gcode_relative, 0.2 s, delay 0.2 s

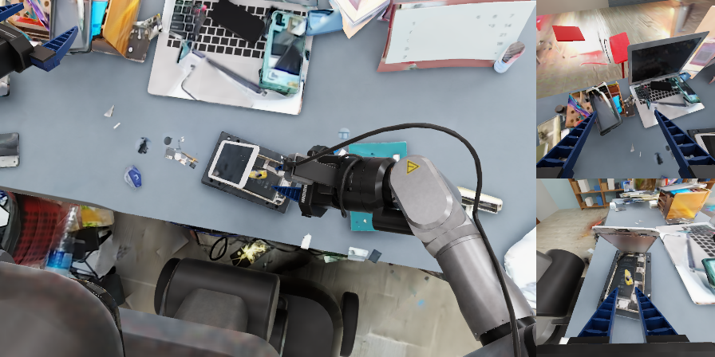R 264 -72 53, -2 83 -56, 100 0 -4, 30. L 430 315 253, 76 -21 -61, -27 -96 0, 101. Camera 183 -169 863, 9 15 -98, 17 -98 -13

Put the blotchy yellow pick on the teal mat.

T1 G91 G1 X0.5 Y5.1 Z-1.4 A0.7 B-0.5 C1.5 S30.6
